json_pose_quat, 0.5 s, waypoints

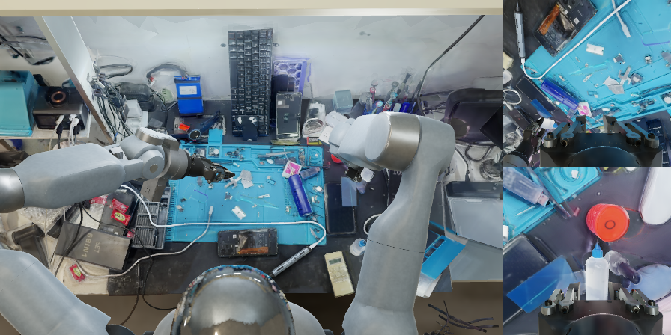R 502 -358 21, 7 -35 -93, 78 -56 27, 41. L 451 30 169, 20 -59 -78, 64 68 -35, 25. Camera 14 -15 1269, 38 -1 -93, -1 -100 1
{"right": {"position": [0.502, -0.358, 0.021], "rotation": [0.175, 0.882, 0.434, -0.045], "gripper": 0.041}, "left": {"position": [0.451, 0.030, 0.169], "rotation": [0.199, 0.299, 0.895, -0.263], "gripper": 0.025}}

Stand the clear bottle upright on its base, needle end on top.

{"right": {"position": [0.504, -0.358, 0.021], "rotation": [0.176, 0.882, 0.435, -0.044], "gripper": 0.020}, "left": {"rotation": [0.197, 0.299, 0.896, -0.262]}}
